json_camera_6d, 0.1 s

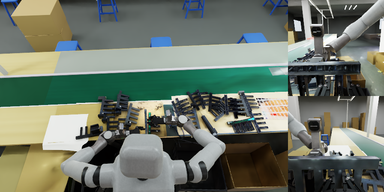R 21 185 1252, -100 0 -6, -3 -83 56, 14. L 10 253 1209, 99 -12 -11, 4 83 -55, 33. Camera 1333, -2 -55 -83
{"right": {"position": [0.021, 0.185, 1.252], "rotation": [0.047, -0.557, -0.829, -0.034, -0.831, 0.556], "gripper": 0.014}, "left": {"position": [0.010, 0.253, 1.209], "rotation": [-0.160, -0.542, -0.825, 0.042, 0.831, -0.554], "gripper": 0.033}}

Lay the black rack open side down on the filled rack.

{"right": {"position": [0.021, 0.185, 1.252], "rotation": [0.048, -0.556, -0.830, -0.034, -0.831, 0.555], "gripper": 0.005}, "left": {"position": [-0.019, 0.257, 1.213], "rotation": [-0.161, -0.541, -0.825, 0.042, 0.832, -0.554], "gripper": 0.034}}
